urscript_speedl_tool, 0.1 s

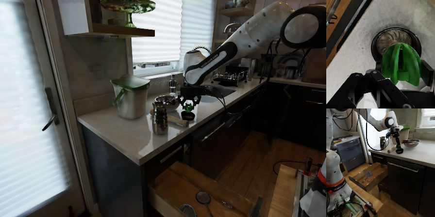R 160 353 929, 3 97 24, -100 1 8, 60. Camera 428, 0 36 93, 100 -1 0

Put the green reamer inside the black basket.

speedl(in_tool([0.020, -0.001, 0.072, 0.00, 0.00, 0.00]), a=5)
rq_move(200)
